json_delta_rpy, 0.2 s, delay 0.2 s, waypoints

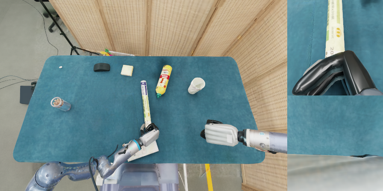R 339 -324 181, 13 -33 -93, -13 93 -35, 46, tips -23 95 113, -40 133 131, -35 80 77, -48 80 63, -63 76 56. L 372 -41 20, 65 19 -73, 13 -98 -14, 35, tips 13 97 109, 33 128 132, 34 76 83, 44 79 65, 61 78 58. Camera 265 -16 754, 37 1 -93, 4 -100 0

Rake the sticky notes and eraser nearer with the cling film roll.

{"right": {"position": {"x": -0.9, "y": 0.7, "z": 0.1}, "rotation": {"roll": 0.1, "pitch": 0.0, "yaw": 0.1}, "grip": 0.50, "thumb": {"thumb_x": 0.3, "thumb_y": 0.7, "thumb_z": -0.9}, "index": {"index_x": 0.0, "index_y": -0.9, "index_z": -0.1}}, "left": {"position": {"x": 2.0, "y": 0.1, "z": 42.0}, "rotation": {"roll": -0.8, "pitch": 0.2, "yaw": 0.5}, "grip": 0.00}}
